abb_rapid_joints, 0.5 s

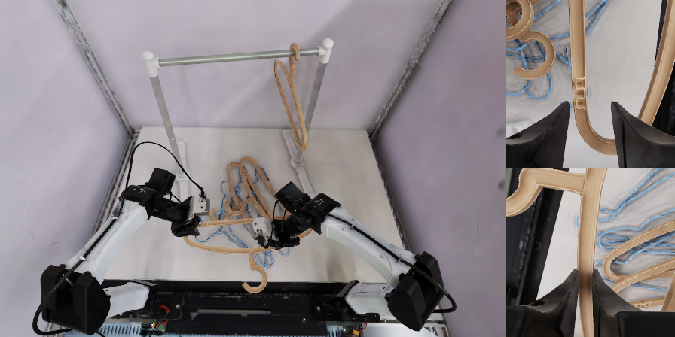R joints 42 78 63 -59 -33 -61, 157 -81 155, -18 55 -81, 96 29 -1, 12. L joints -13 74 58 -60 42 66, 213 165 157, 3 -70 -71, -100 -8 4, 41. Camera -116 -4 958, 57 0 -82, 1 -100 1
T_ROB_R: MoveAbsJ [41.6,78.1,63.0,-58.8,-32.5,-60.7], vmax, fine, tool0;
T_ROB_R: g_MoveTo 12.2;
T_ROB_L: MoveAbsJ [-13.4,73.9,57.8,-60.0,42.0,65.7], vmax, fine, tool0;
T_ROB_L: g_MoveTo 40.6;

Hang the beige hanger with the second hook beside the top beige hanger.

T_ROB_R: g_MoveTo 0.0;
T_ROB_L: MoveAbsJ [-19.3,73.7,52.6,-46.1,37.9,56.3], vmax, fine, tool0;
T_ROB_L: g_MoveTo 36.8;
